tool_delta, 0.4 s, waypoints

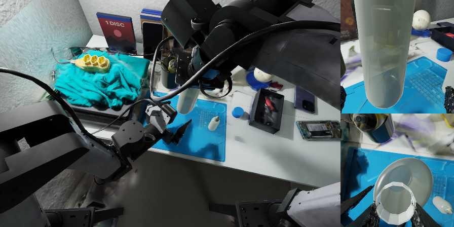R 67 340 279, -3 89 45, 99 7 -7, 32. L 34 467 249, 71 12 69, 70 0 -72, 93. Camera 549, 2 88 47, 100 -2 0

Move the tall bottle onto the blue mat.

R499514506490502499468 L500500500500500500501
